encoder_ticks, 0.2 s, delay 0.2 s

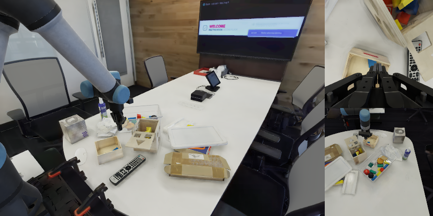R joints -175 -62 118 -141 -95 10, 488 152 161, -7 -9 -99, -9 -99 10, 1. Camera 65 -487 651, 70 55 -46, 62 -79 -1
53,1342,3389,442,966,2165,1

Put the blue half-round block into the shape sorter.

139,1384,3457,314,900,2239,38
